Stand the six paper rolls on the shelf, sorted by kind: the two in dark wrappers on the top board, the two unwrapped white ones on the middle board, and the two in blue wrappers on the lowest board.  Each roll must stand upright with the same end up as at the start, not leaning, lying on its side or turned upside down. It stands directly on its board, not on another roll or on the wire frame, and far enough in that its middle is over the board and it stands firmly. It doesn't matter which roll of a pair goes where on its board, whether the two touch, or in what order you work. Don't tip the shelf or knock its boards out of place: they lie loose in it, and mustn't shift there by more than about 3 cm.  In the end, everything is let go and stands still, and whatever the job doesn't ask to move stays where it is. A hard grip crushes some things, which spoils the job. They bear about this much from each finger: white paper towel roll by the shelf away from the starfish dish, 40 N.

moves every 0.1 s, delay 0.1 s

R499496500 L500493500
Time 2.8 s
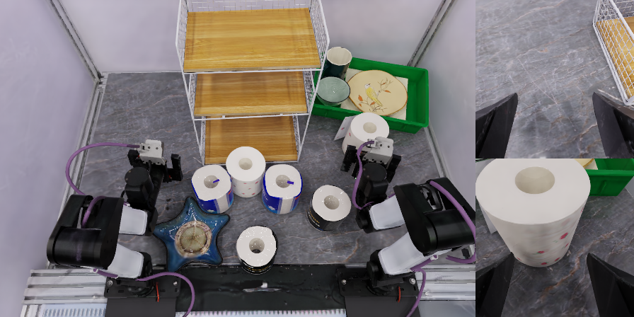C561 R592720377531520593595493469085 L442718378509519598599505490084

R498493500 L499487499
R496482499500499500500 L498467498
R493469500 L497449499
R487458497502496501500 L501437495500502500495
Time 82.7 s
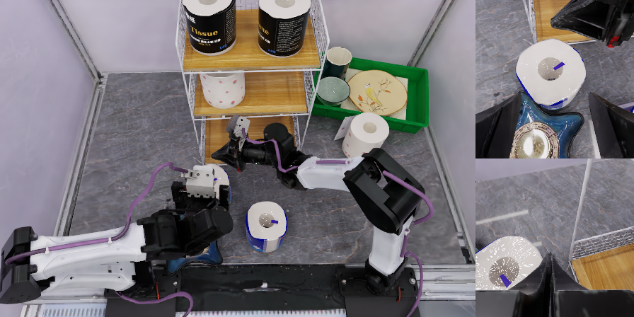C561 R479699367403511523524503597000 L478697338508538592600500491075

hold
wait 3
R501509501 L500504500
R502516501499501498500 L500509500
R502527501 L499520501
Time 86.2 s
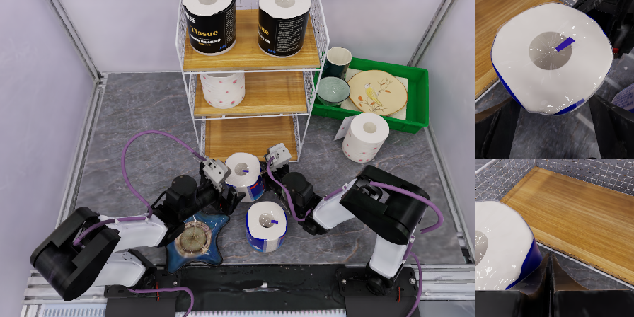C561 R513717370454515587588499547000 L496717353574528561565495424076

R514482491504508506500 L525461502516520486500
R507486490503502505500 L517464500515514489500
R503490490502499504500 L512468500514509492500
R499490490502497504500 L510472500513507493500
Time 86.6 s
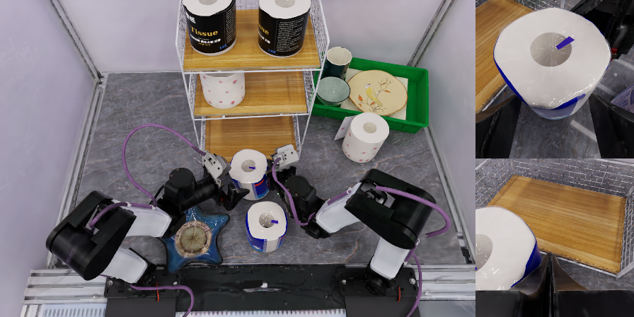C561 R518714371464512592593499537000 L499715355582521553556493417076

R497490490502496504500 L510474500512506494500
R497490490502496504500 L510474499512506494500
R497491490501496503500 L510475499511506494500
R497491490501496503500 L510476499511506494500
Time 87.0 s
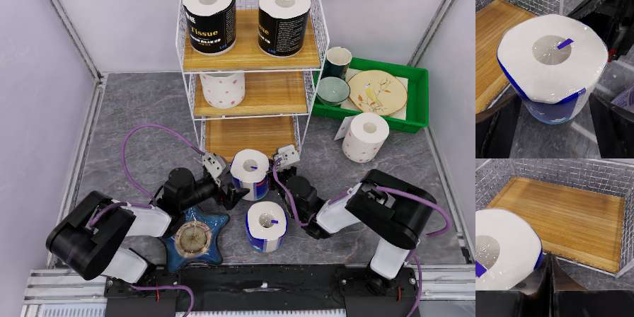C561 R518714370464512592593500537000 L499715355582520553555493417076

R496492491501497503500 L510476499511506494500
R495496493501497502500 L509477500511505495500
R495501495 L507480500509504495500
R495502496 L506483500507504496500
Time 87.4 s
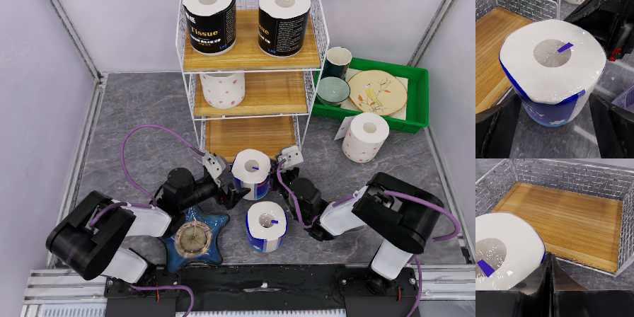C561 R519711369463509592593502537000 L500713355584517552553496415076

R495503497 L506484500506503496500
R495505497499497499500 L506487499505503496500
R495505497498497499500 L505489499504503497500
R495506497498497498500 L505490499503503497500
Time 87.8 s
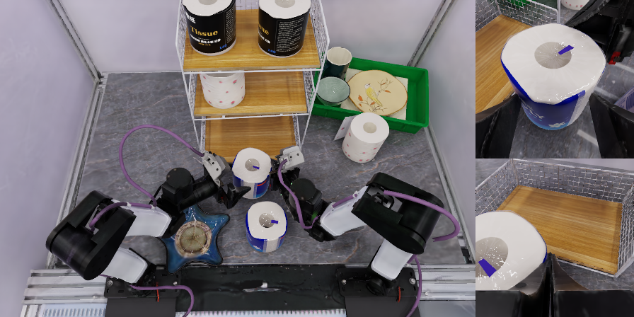C561 R519710369463508593593503537000 L500711355584514552553498415076

R495506497498497498500 L504492498502503498500
R495506497498497498500 L505493498502503498500
R495506497498497498500 L504493497501503498500
R495506497498497498500 L504493497501503498500
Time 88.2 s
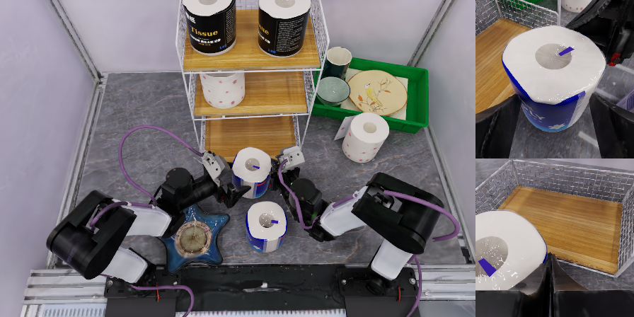C561 R519710369463507593593503536000 L500710355584512552553499415076

R495506497498497498500 L504494497501503498500
R495506497498497498500 L505494497501503498500
R495506497498497498500 L505494497501502498500
R495506497498497498500 L504494497
R495506497498497498500 L504494497
R495506497498497498500 L504495497
R495506497498497498500 L504495497
R495506497498497498500 L504495497
R495506497498497498500 L504495497
R495506497498497498500 L504495497
R494505498498496497500 L505495497501503499500
R493503498498495497500 L506494498501503498500
R490498500498495497500 L507494499501504498500
R488492501498494498500 L508494500501505498500
R485485507499493498500 L509493506501505498500
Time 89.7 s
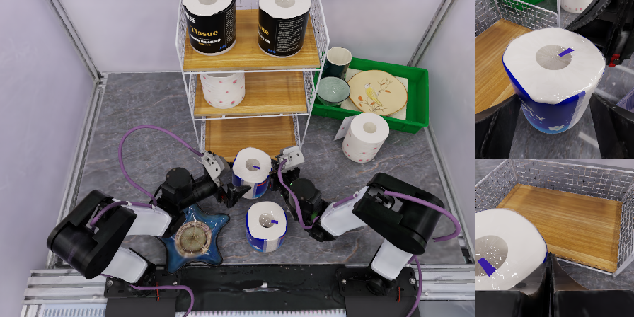C561 R519711369464509593593502536000 L500710355585512552552499415077

R481479513500492500500 L510492510502506498500
R479478523501491501500 L509492519502505498500
R477480527501489502500 L508494523502505499500
R476484530501488502500 L507497526501505499500
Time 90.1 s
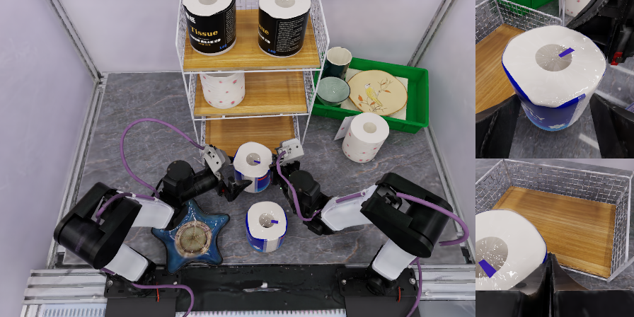C561 R520708374466511594594501534000 L501709361586511550551499414077

R475488532502488502500 L506501527500504500500
R475497527502488502500 L505509523499503500500
R476502522502489502500 L504515517498502501500
R478508512502489502500 L504520508
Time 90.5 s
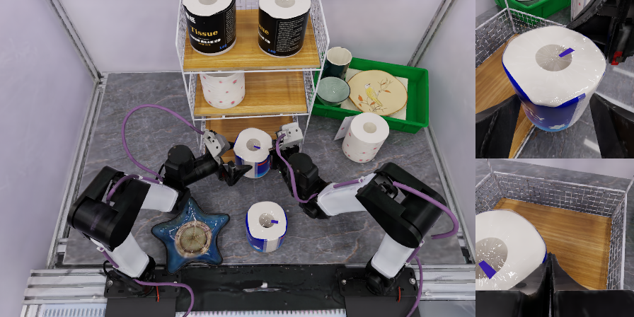C561 R520708384467512594595502533000 L501709371586509550550500413077

R479509506503489502500 L503521504499501500500
R485507503504490503500 L502520503500499500500
R490509500503490502500 L500523503499498501500
R501512497501491500500 L495526506496494502500
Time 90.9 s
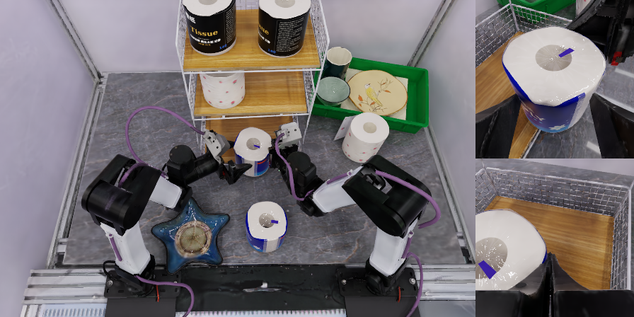C561 R520712387468510594595502532000 L501713374586506550550502413077

R512515494499493499500 L491530510494490503500
R519515490497495497500 L487532514492482504500
R525514488496499496500 L484534519489474504500
R524505485495501496500 L483536520487466505500
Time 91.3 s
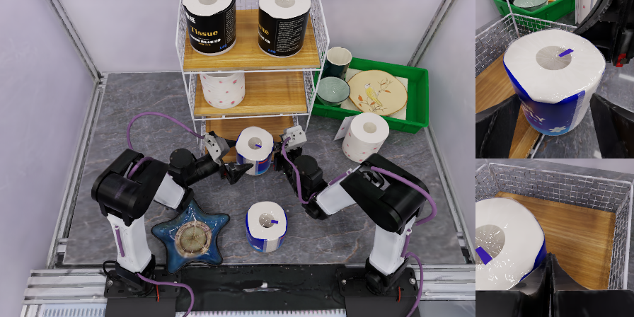C561 R523715385463510592593503537000 L503713375587500550550506413077

R523494485496502498500 L480538522485459505500
R520488485495503499500 L478541520484456506500
R520488484494504498500 L477544518483456506500
R522492482492506497500 L479544517483459506500
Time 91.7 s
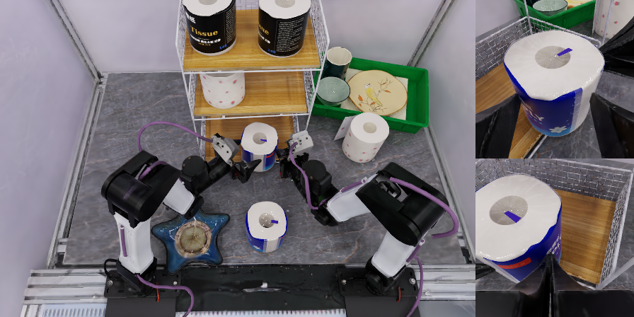C561 R525713378459514590591504541000 L507712377575498566566504425077

R526496480491507495500 L482546518484462507500
R533497479489509494500 L484547523484466508500
R538499477488510493500 L485548528485469509500
R541498475488510492500 L485550534484471510500
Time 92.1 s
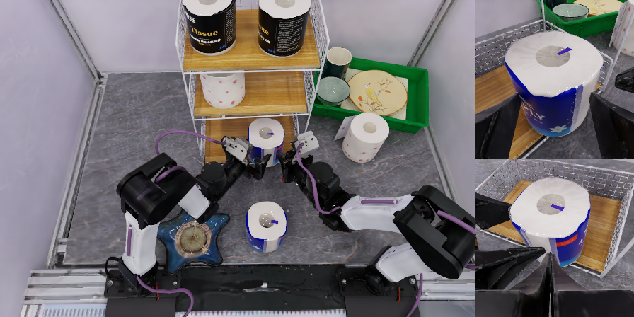C561 R525705370455517588589509545000 L513712380561496579579500439077

R543499473487510491500 L486551536485473510500
R543505476487511489500 L485552533484475511500
R542510479487511488500 L484553529484477511500
R537513488488512488500 L479553516483480512500
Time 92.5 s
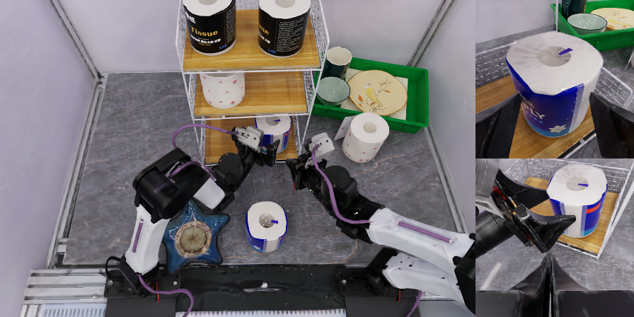C561 R531697360453521585588513546000 L519712391551494586586497449077

R533512495491512489500 L476553505483483512500
R528507503494512491500 L468549486482485514505
R525503508498512493500 L464544474481487514505
R522498511500512495500 L459536462480489515506
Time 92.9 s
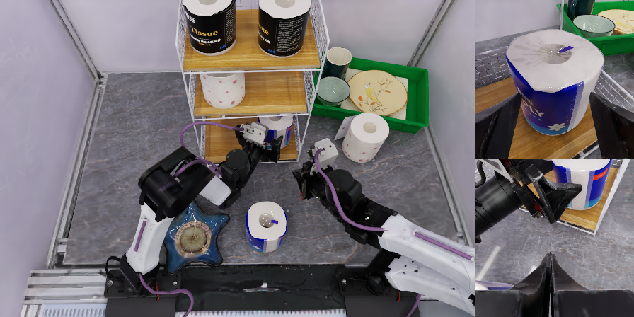C561 R534700354454533583589512545000 L520713392548497588588496452079

R520495513502512496500 L456522459482489514500
R520493514503512496500 L457515469484487513500
R520492514503512496500 L458522477485486513500
R518493513503511496500 L460538488485486514500
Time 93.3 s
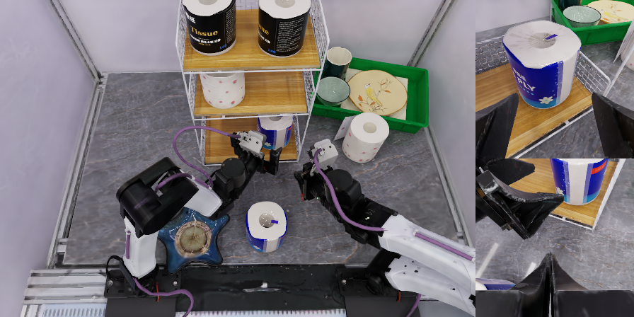C561 R535701354456534583589511543000 L518707381550501586586495450083

R515495510503509497500 L461550493484486516500
R513499508502507497500 L463552496485486516500
R510501505501505498500 L464548497486486515500
R506501503500502498500 L465545497487486514500
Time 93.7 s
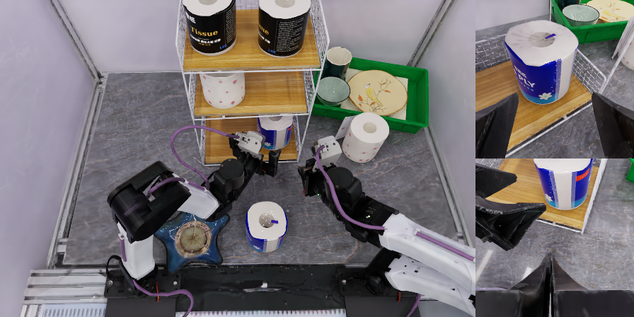C561 R538699357462533586593509537000 L517707379550503586586495450083

R502501501 L465544497487486514500
L468540498488487513500
R498499499 L474529500491489510500
R498499499 L480520502494491508500
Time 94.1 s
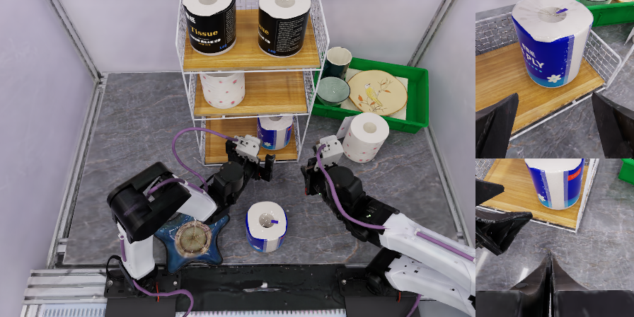C561 R540700357465534587593507535000 L513714378545512588589497455083

R498499499 L485514502496493506500
R498499499 L489511502497495505500
R498499499 L493508501498497504500
R498499499 L496505501
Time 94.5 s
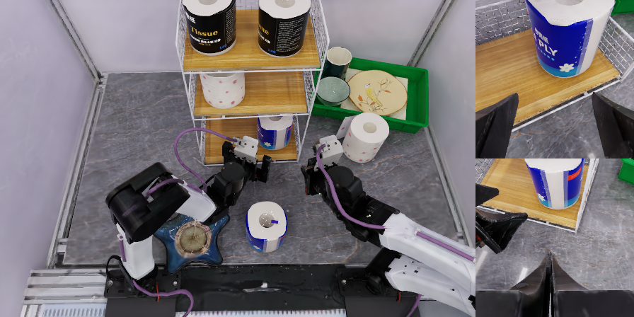C561 R540700357465534587593507535000 L509717378539517590592500461083

R498499500 L498501501
L500499501
hold
L501498500
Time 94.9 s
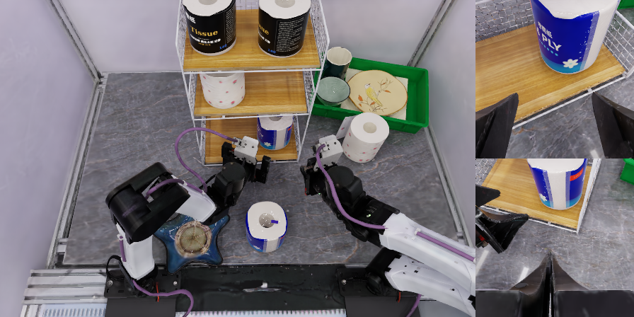C561 R539699357464534587593508536000 L508718378538519591592501462083

L501498500
L501498500
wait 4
R498500498500499500514 L499494496
R496500497500498500506 L497489492
R492500492500494499508 L490476482501500499485
R487499488499491498500 L485467474501499499485
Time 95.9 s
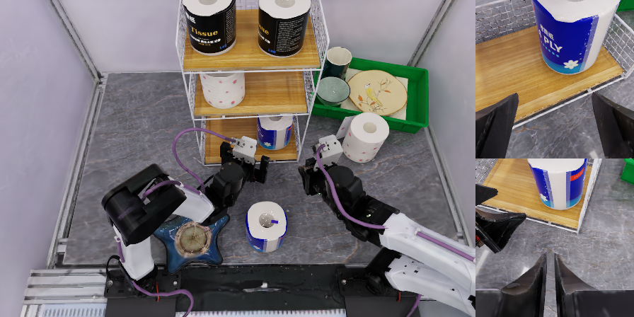C561 R539699357463534587593508536007 L507715377538518591592500462081

R483499481499487497514 L481460462500498499474
R478499475498483497511 L480457456500498500484
R476500467498480496520 L486469452498497502476
R475500462497478495513 L491485452497496504486
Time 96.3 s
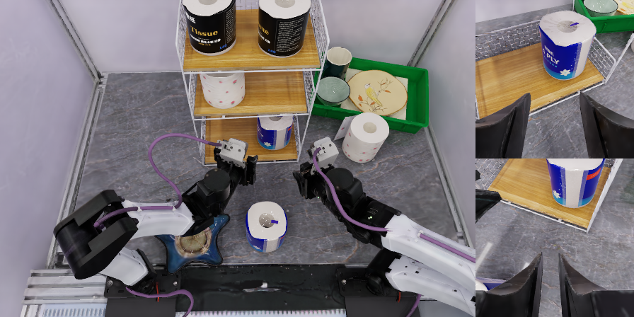C561 R535698353455535582589507546020 L503697366540509591592496460052

R475501454497475493524 L502509451495495506479
R477502448497473492516 L508525451494494508488
R481504442497472491526 L503531452496492507478
R485505438497472491516 L495528454498491505486
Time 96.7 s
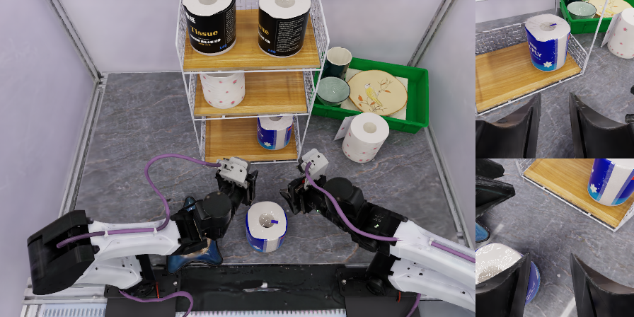C561 R527696340438537569575504565048 L507691349542509590591495458027

R491506442497474491521 L481526460499490504482
R496507447498477491511 L474520466500490502491
R500509460498483492512 L473513476500491501487
R501509469498487493505 L476509484500491500494
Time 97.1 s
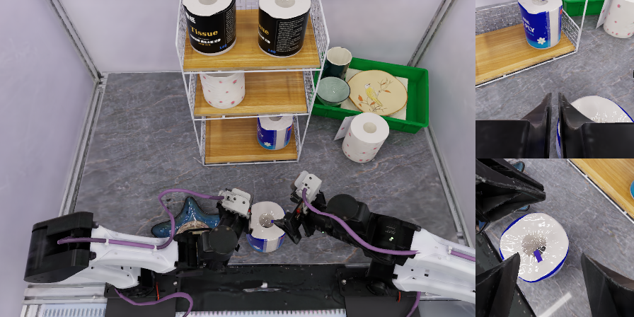C561 R524695324424541551556502583072 L505697334540511591592497460003

R502508481499492494500 L483508493500493502500
R502506489499496496500 L489511497500494504500
R501505493499497497500 L493511499500496505500
R501504495500498498500 L495510499500497505500
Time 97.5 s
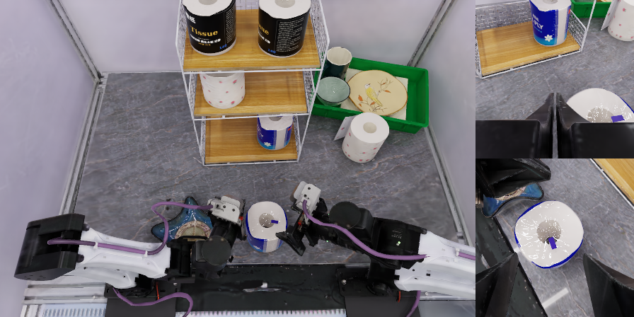C561 R524696319422544545550500586076 L501697332536509593593494465000

R500503496 L496510498500498505500
R499503496 L497510498500498505500
R499503497 L498510498500499505500
R500503498 L498508499500499504500
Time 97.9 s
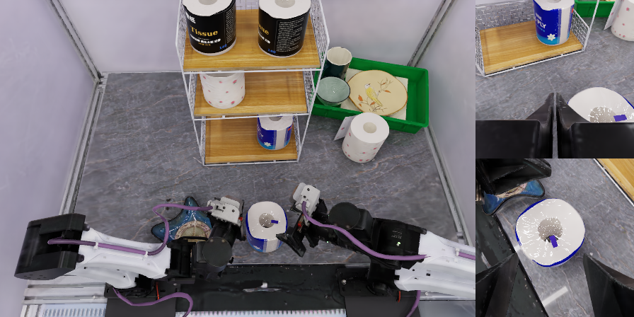C561 R524696318422544544549500587076 L500697332534509593594495466000

R501502499 L499505500
L499502500
hold
R501502500
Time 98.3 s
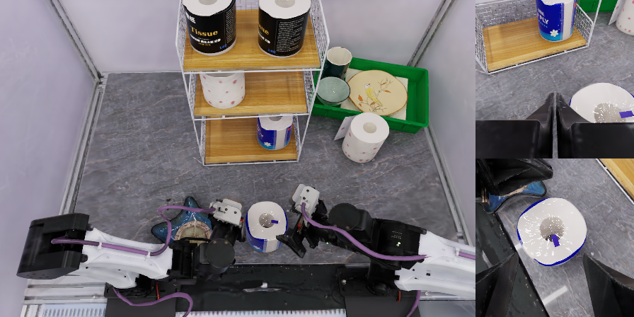C561 R524696318422545544549500587076 L499699331533511594594498467000

R501502501
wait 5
R500506501 L501504500
R500511501 L501508500
R500522501 L501519500
R499531501 L501525500
R497538502 L502533500500500496500
R494540503501500503500 L503536501500500494500
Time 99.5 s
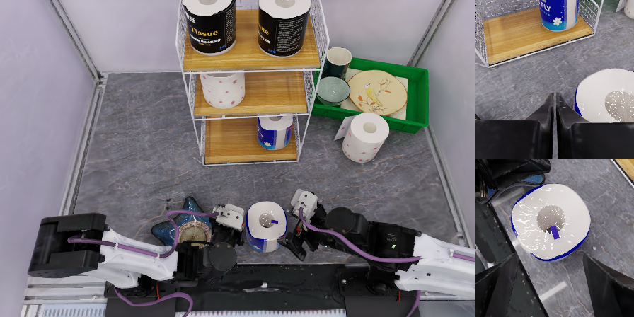C561 R526705317424548543548499587076 L498708331532513594594504467000

R491535504501500504500 L507530501500500491500
R488529506502500505500 L510522501500500489500
R484515507502500507500 L517507501500501486500
R481505508503500508500 L520499501500501486500
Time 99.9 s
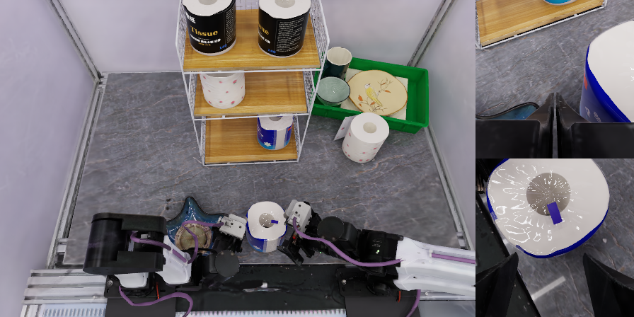C561 R526720317425552542548498588076 L497723331531515594594509467000

R479493508503499509500 L523492501500502487500
R479487508502499510500 L526489500499503488500
R482484505502498509500 L528486498499504489500
R483480503501497510500 L528485497498506490500
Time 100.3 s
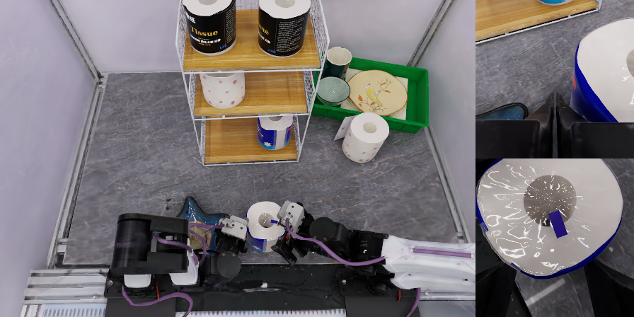C561 R522722319425550542548498588076 L500724331533512594594503467000

R483473500501496509500 L525483496498507493500
R481465499502494510500 L525478495498509494500
R477457504503493512500 L524471501498510494500
R474449508505491515500 L523467506499510494500
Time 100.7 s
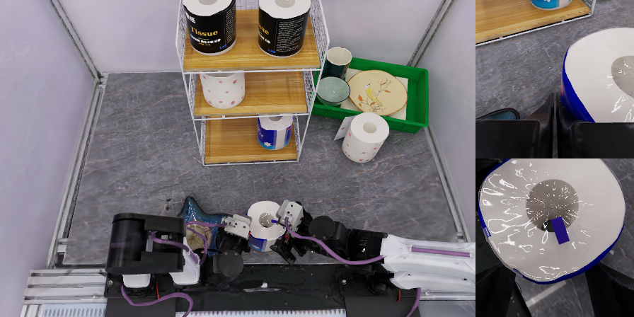C561 R522721319424550542547499588076 L502722331534512593594501466000

R470449520507490518500 L522469519500512493500
R467451528509489521500 L523471527500513493500
R463455538510489524500 L520475538501514493500
R459453544513488527500 L518474543502514492500
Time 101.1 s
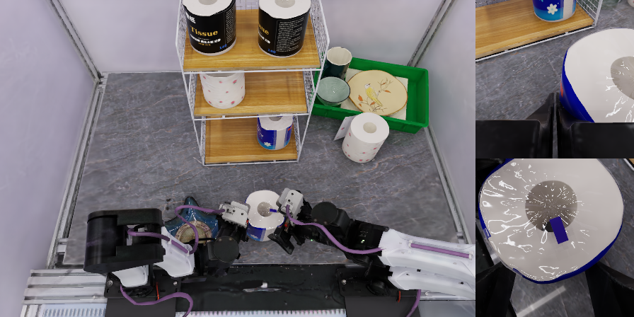C561 R520717326422546542548499588076 L501718338534513593594501465000

R458451549515489529500 L515473547503513491500
R459446552517490531500 L514470548505512490500
R463444552519492530500 L511469546506510490500
R468446550519494528500 L509470543507509491500
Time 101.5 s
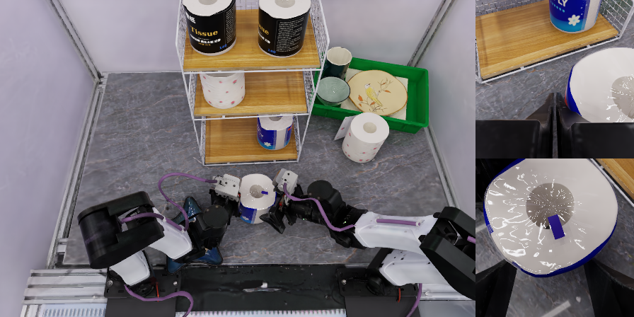C561 R515720341417537542547505588076 L496718355533516593594501466000

R475449540519495523500 L507474534506507492500
R482453533517496519500 L505476526506505493500
R488457522515498515500 L507477516506504494500
R492463516512499512500 L507478511506503494500
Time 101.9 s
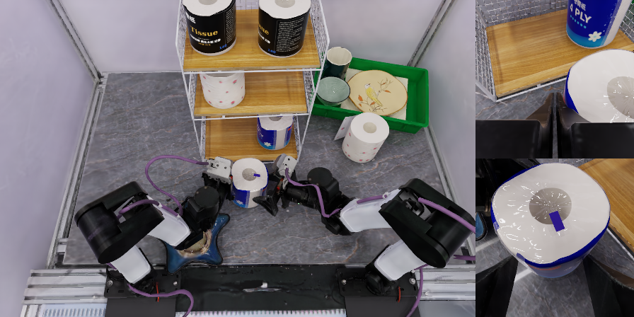C561 R511717352414524545547504588076 L491717365531515594595499468000

R492468510510498510500 L510478508506504494500
R493473509508498508500 L511478508506504494500
R493475507508498507500 L512478507506504494500
R493477507507498507500 L512478507506504494500
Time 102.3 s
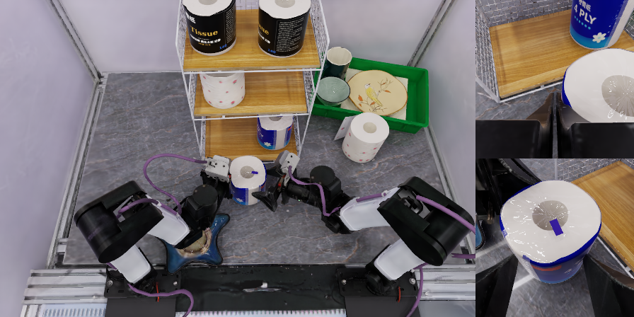C561 R511714353413519546547503588076 L490717365531515594595499469000

R493479506506498506500 L512478507506504495500
R493479506506498506500 L512478507506504494500
R494481505505498505500 L511479506506504495500
R494484504505498505500 L510482504505504495500
